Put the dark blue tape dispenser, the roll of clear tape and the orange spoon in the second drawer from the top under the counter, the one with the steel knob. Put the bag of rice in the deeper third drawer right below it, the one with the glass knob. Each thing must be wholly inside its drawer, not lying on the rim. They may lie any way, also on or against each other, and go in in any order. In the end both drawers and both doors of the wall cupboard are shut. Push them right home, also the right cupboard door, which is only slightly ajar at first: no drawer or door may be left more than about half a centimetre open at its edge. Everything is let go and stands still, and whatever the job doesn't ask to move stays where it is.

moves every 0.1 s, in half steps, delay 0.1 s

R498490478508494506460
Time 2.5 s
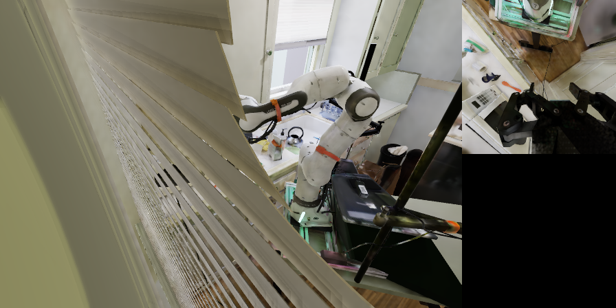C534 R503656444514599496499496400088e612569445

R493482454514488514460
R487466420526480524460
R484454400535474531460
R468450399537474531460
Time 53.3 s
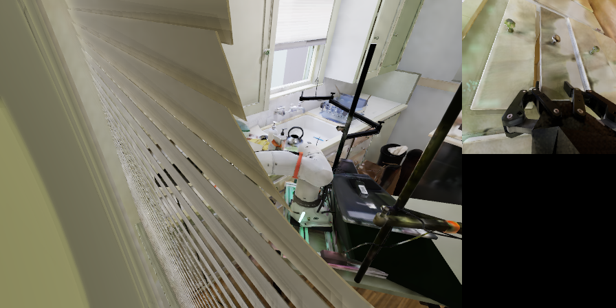C534 R545802516513522597519595476065e515669449

R498522526
R498526516
R502528500494498500500
R506530492492498496500
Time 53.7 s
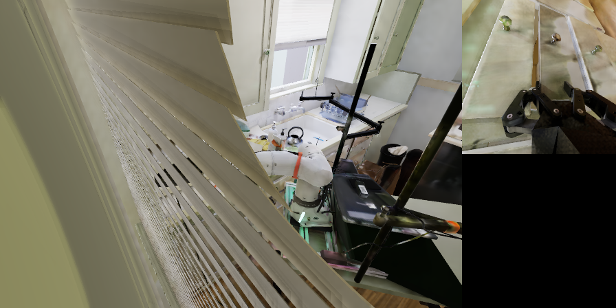C534 R546804519514522597518595475066e515670451

R516528478480498488500
R525528464468498481500
R537524445451498471500
R549520429435502463500
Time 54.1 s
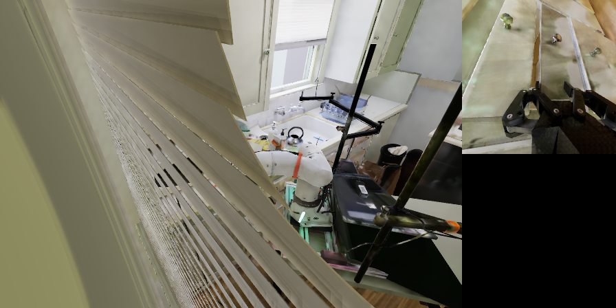C534 R546804519513524596524593473066e515669452

R558516415425504457500e489398572
R564514405421506455500
R570510397419508453500
R576506389419508453500
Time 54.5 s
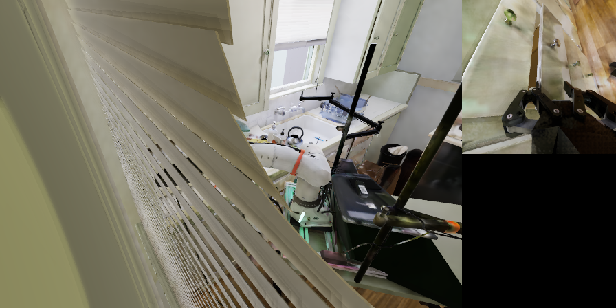C534 R551803512520545587541577451066e514657458

R576508379431518463500
R576510371443530471500
R572512365454540477500
R569514363460546479500
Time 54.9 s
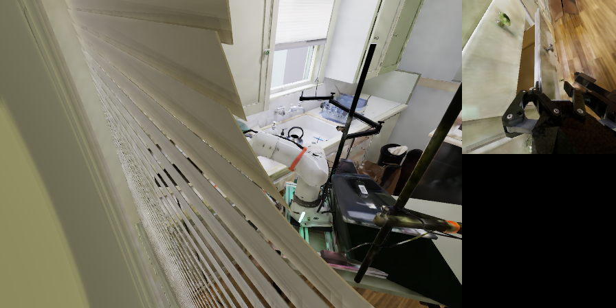C534 R559801501536562570547553430066e515645468

R565514363462548481500
R560514365464548483500
R554514369464548485500
R548514373464548487500
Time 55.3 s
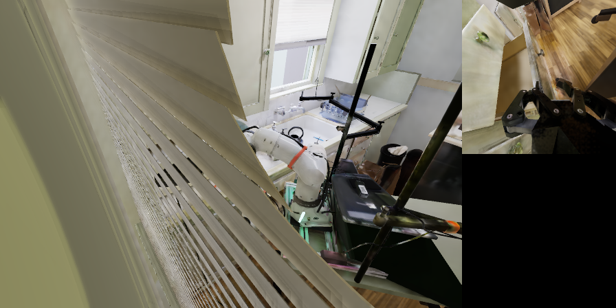C534 R566800488553564555536542417066e517643474

R542514381468542489500
R536516389470538493500
R526518409476526496500
R519520428482516498500
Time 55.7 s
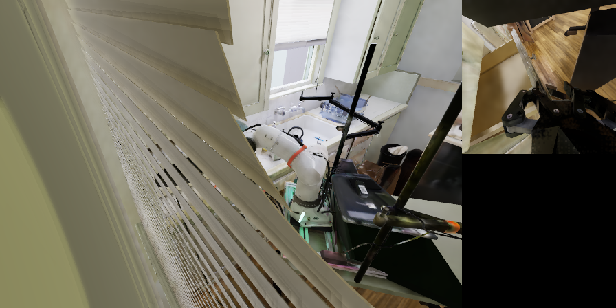C534 R573799474568564534519529406066e520643483

R491506452486510500500
R465494471488506502500
R444474477490504504500e504460498
R428454485492504504500e506438496
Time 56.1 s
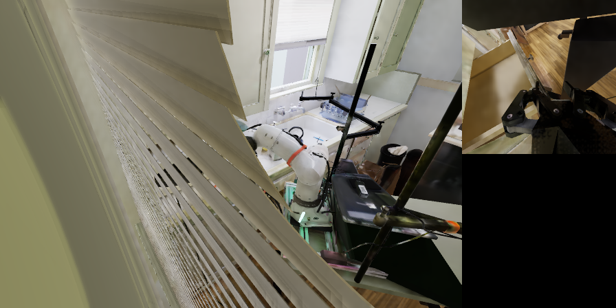C534 R573798470571565528515525404066e521642485

R444456493
R468460503
R494470506
R510474504
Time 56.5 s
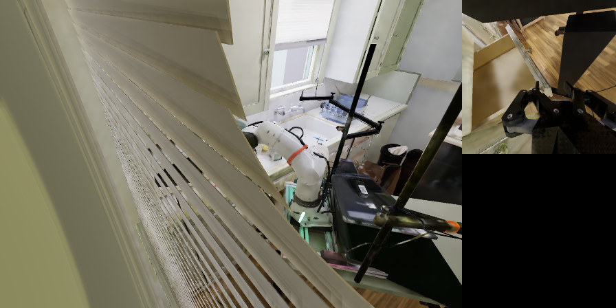C534 R563796468569568525513523403066e522638485

R514478504
R512478504
R508480506
R504484506
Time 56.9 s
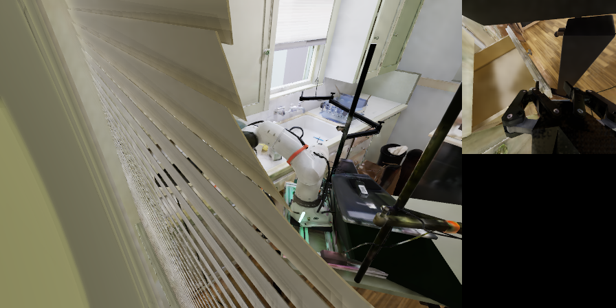C534 R564794468570567525513522403066e522637485

R502488506
R500494504
hold
hold
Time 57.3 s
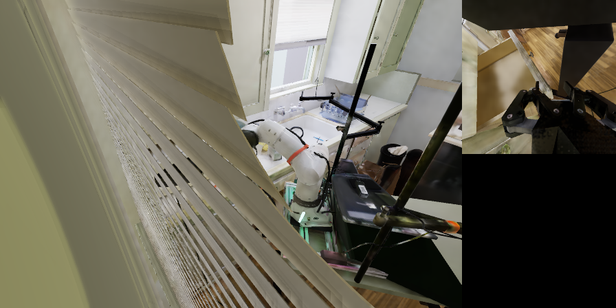C534 R565792469570567525513523404066e522635485

hold
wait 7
R488490506508504504479
R478474512516510508479
R458448525532520515482
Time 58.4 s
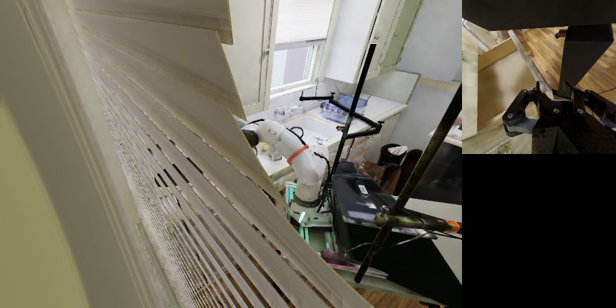C534 R565792469570567525513523404063e522635485

R445424533544526521491
R435404539552530525500
R433390539557532527500
R433386537559532527500
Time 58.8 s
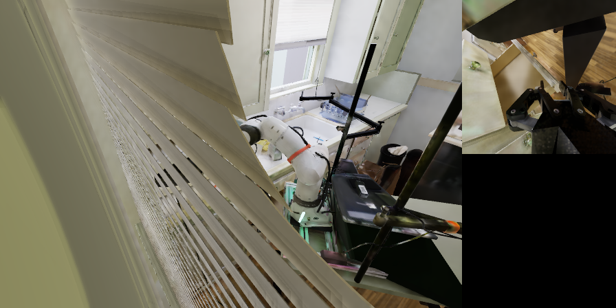C534 R557785474568567528498541409044e524626483

R435384537561532529500
R435386533559534531500
R435390529557536531500
R432390523555538533500
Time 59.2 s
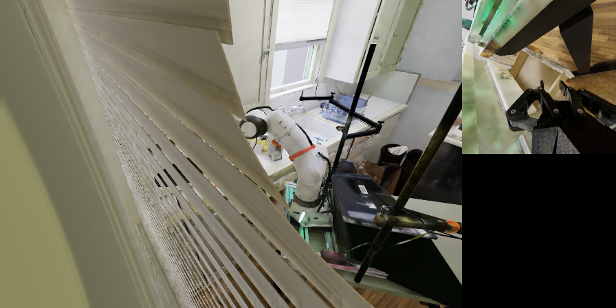C534 R548772479566567535480560422044e527613477

R430392519553538535500e547404437
R428394511551538537500e551406437
R426394507549538539500
R424394505547538541500
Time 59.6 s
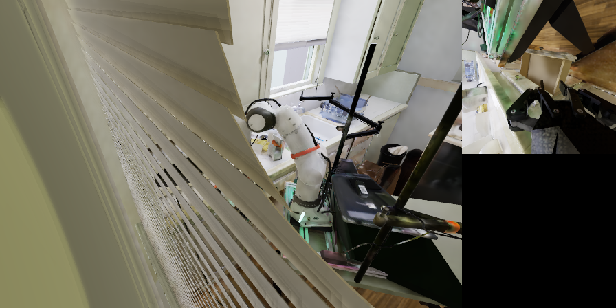C534 R535757482562568539454572448044e533599470

R426396505547540541500
R426396505545540543500
R426398503545540543500
R422400503545540543500
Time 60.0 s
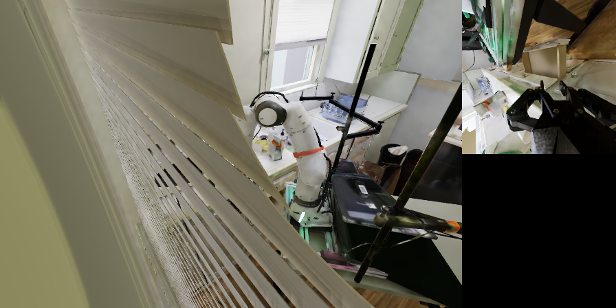C534 R525745482557570542435570470044e539590464

R420402503545542541500
R412412506543542541500
R406424510543542541500
R400442518541540541500
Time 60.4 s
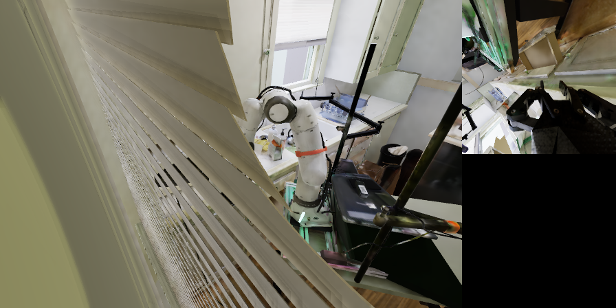C534 R512730482551573546418557501044e546583458

R396456522539540541500
R389472530535540541500
R383484534535540541500
R375498540535540541500
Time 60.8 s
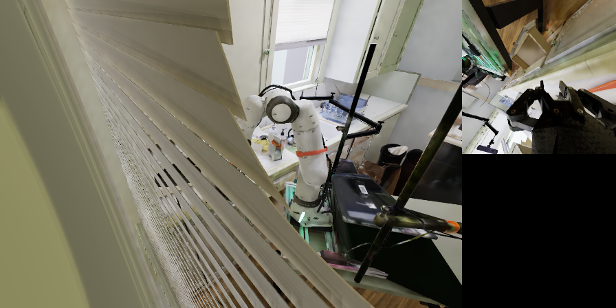C534 R498723485545575549411537526044e547583457

R367510544535538539500
R361518551537538539500
R359522553537538539500
R395520542529526527500
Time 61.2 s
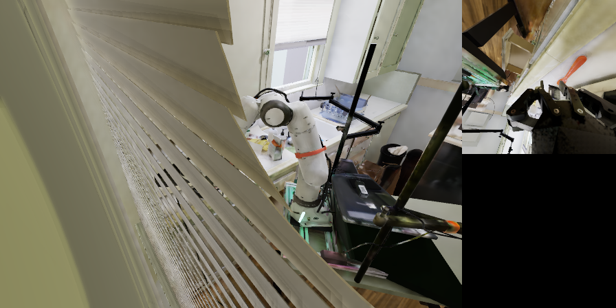C534 R481722489540577550413514547044e541587457

R431516529522516518500e454544487
R460512521516508508500e470528485
R476506514512504506500
R482502510510502504500
